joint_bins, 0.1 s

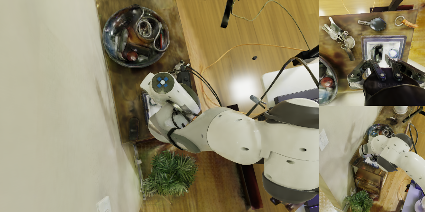R joints -2 55 -26 -106 42 149 -53, 509 -301 25, -3 0 -100, 8 100 0, 46. Camera 578 -98 1228, -4 -16 -99, -98 20 0

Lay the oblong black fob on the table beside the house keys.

128 128 128 128 128 128 128 137
